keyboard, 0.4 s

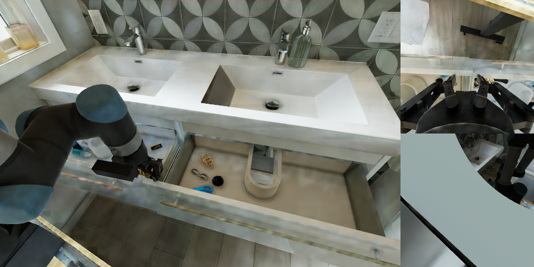R -194 484 326, 1 99 10, -97 -1 24, 56. Camera 445, -5 70 71, 100 6 0

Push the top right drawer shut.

> a21 f40 s16 k1 e4 x1
